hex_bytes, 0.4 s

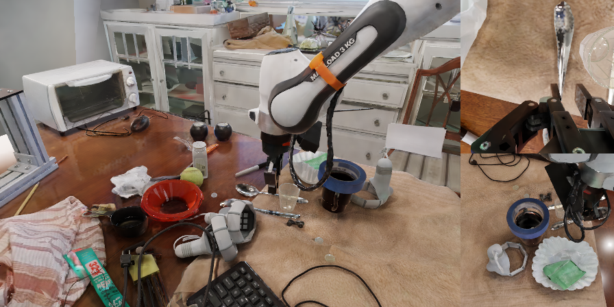R 109 470 636, 2 100 -1, -33 -1 -95, 24. Camera 511, -1 50 87, 100 1 0

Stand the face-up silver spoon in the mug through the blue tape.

81E807880800800800BA6
